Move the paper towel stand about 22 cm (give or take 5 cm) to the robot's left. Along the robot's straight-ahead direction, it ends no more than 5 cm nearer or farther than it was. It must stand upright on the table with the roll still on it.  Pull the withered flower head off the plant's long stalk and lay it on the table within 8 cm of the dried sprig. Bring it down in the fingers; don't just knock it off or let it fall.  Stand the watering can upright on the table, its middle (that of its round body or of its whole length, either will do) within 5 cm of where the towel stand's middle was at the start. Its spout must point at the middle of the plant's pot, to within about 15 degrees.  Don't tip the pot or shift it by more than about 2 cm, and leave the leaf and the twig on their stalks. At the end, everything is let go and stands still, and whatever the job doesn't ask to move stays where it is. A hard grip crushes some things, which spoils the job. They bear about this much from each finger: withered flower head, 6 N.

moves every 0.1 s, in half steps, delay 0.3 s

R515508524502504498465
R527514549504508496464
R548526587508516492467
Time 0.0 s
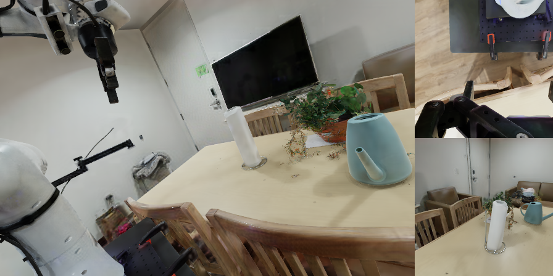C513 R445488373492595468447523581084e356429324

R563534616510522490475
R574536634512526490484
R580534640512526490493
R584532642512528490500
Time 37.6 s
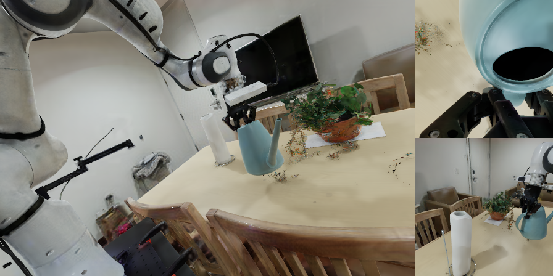C513 R509558446493599515405498468026e444439357

R394492589498422496490
R412500592500420498490
R438514594502420500490
R456526591502422502490
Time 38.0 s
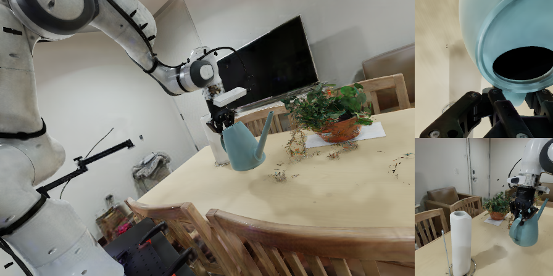C513 R492557460491599511423500436026e443439363

R478532585502430504490
R494534578502436504490
R514528574502448504490
R530520573502456504490
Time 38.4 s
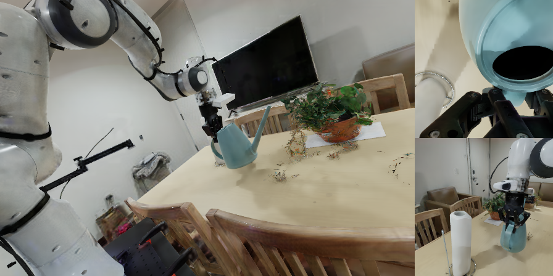C513 R484562472489599506452500412026e447446370

R532512567504468504490
R532506561504476502490
R517506546504484502490
R505508534504490502490
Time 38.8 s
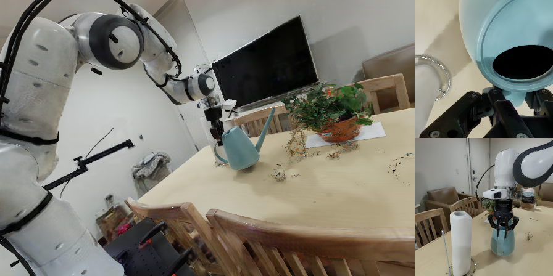C513 R489569480487599502472499404026e453457378

R495504524504492502490
R488500518504492502490
R488494516504492500490
R484500516504492500490
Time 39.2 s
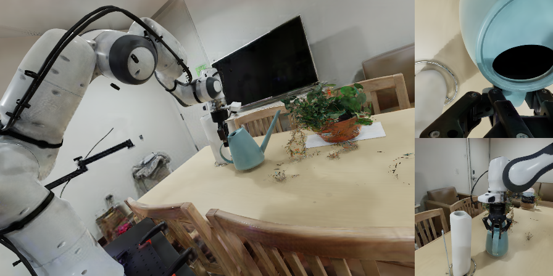C513 R492575484486599502476499403026e455464382

R484498514504494500490
R484498514504494500490
R484498514504494502490
R484498514504494502490
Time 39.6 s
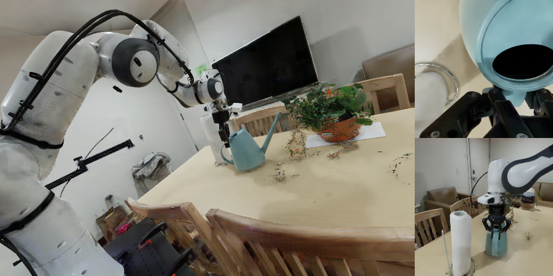C513 R493575484486599502476499403026e455465382

R482498514504494502490
R482498514504494502490
R482498514504494502490
R482498514504494502490
R482498514504494502534
R482498514504494502534
R482498514504494502534
R482494516504494502526
R490464514504494500519
R498438510504496500511
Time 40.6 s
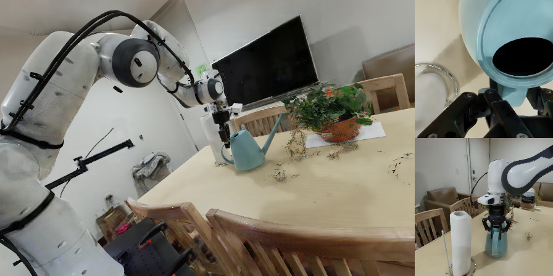C513 R492576484486599502477498403042e455466383

R500402502
R498374490
R473362475
R453360461
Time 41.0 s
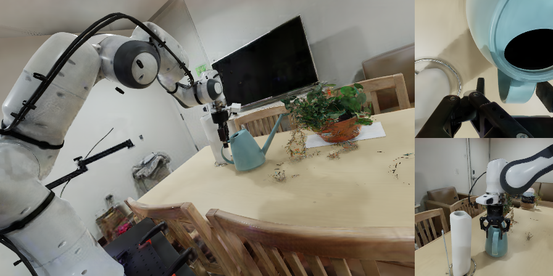C513 R493573487487599504479501402061e454465383

R441382454
R437406448
R447444447494500502500
R459470453494500502500
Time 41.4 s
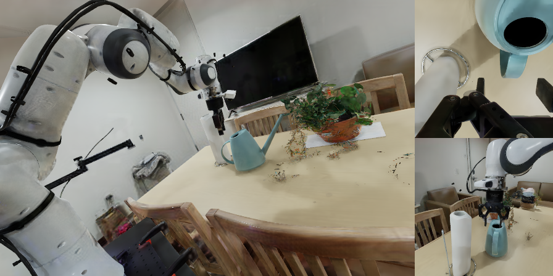C513 R491555488487599506479503402061e451458381

R469488459494502504500
R473492465496502504500
R477492469496502504500
R479488471
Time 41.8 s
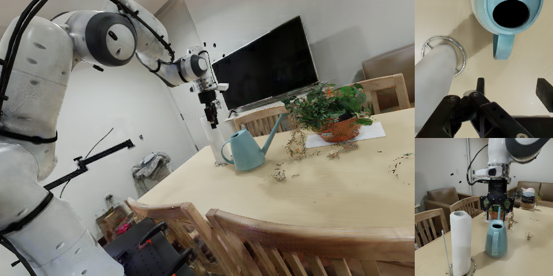C513 R488548486487599504480502402061e448451378

R481488474
R483492480
R486496486
R490502494
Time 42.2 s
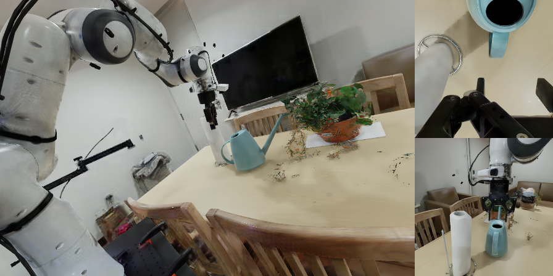C513 R486548483486599504479501402061e448450376

R496502500
R500504504
R504502506
R504502506
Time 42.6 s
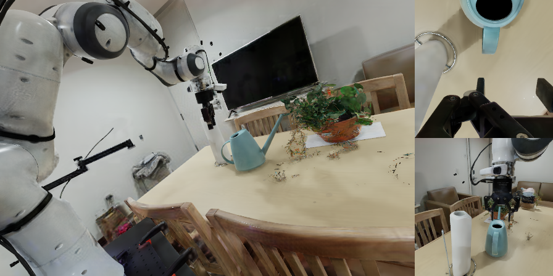C513 R484547481486599502480500402061e446448375

R504502506
R504502506
R504502506
R504502506
R504502506
R504502506
R504502506
R504502506
R502502504
R500502504
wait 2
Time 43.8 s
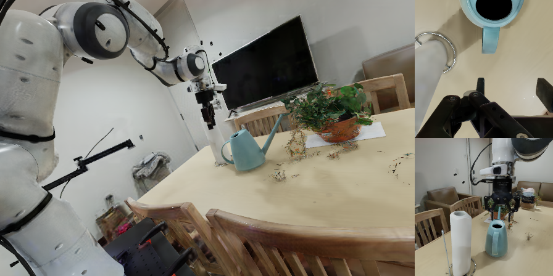C513 R485547481486599503479500402061e447448375

hold
hold
hold
hold
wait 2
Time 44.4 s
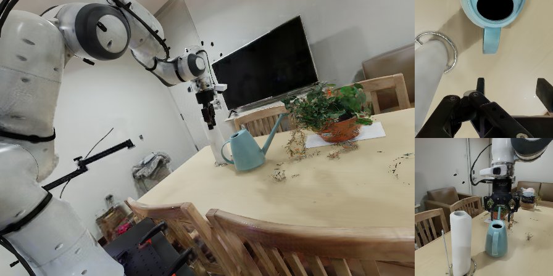C513 R485547482485599503479500402061e447448375

hold
hold
hold
hold
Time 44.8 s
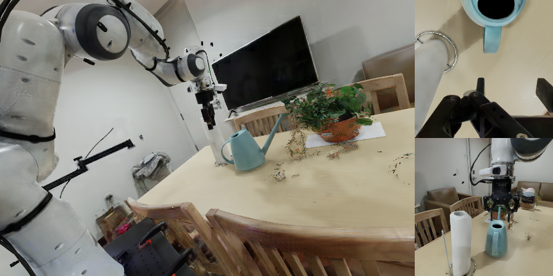C513 R484547482485599503479500402061e447448375

hold
hold
hold
hold
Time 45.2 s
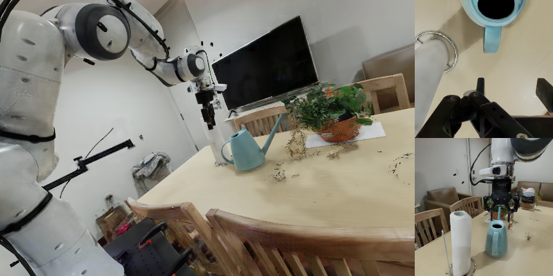C513 R484547482485599503479500402061e447448375

hold
hold
hold
hold
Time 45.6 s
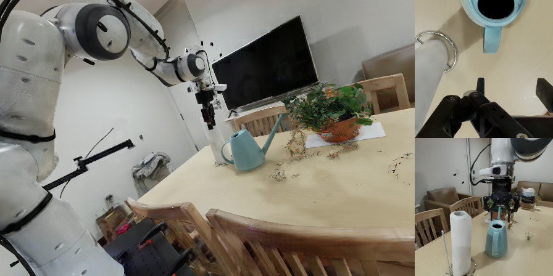C513 R484547482485599503479500402061e447448375

done
